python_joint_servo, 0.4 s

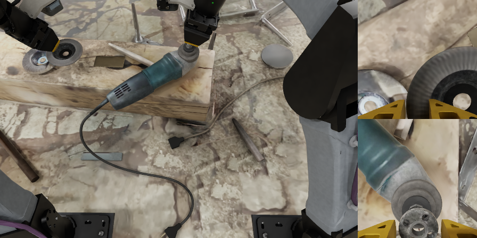R joints 24 134 134 -78 -16 -58, 436 -18 263, 7 34 -94, 99 -12 4, 30. L joints 16 118 100 -58 14 46, 447 347 226, 30 -17 -94, -52 -85 -1, 14. Camera 42 0 638, 41 2 -91, 1 -100 -2
right.servo_j([0.415, 2.341, 2.342, -1.362, -0.281, -1.013])
right.gripper.move(0.030)
left.servo_j([0.278, 2.067, 1.750, -1.009, 0.250, 0.798])
left.gripper.move(0.014)

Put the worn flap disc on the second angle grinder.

right.servo_j([0.415, 2.341, 2.342, -1.363, -0.279, -1.012])
right.gripper.move(0.000)
left.servo_j([0.349, 2.113, 1.830, -1.057, 0.303, 0.888])
left.gripper.move(0.000)
